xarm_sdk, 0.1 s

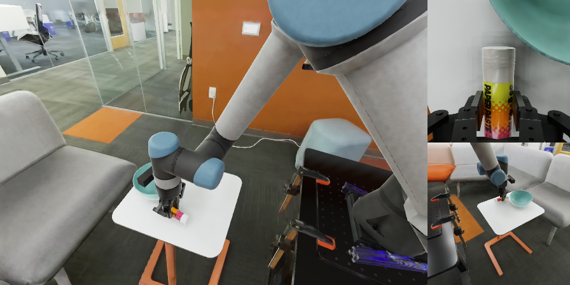R 569 113 41, 0 0 -100, -11 -99 0, 27. Camera 326 410 620, 28 -75 -61, -92 -39 6
arm.set_servo_cartesian([569.1, 112.8, 40.9, 179.8, 0.0, -6.1])
arm.set_gripper_position(271)

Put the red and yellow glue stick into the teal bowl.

arm.set_servo_cartesian([573.5, 109.9, 85.6, 179.8, 0.1, -6.0])
arm.set_gripper_position(4)
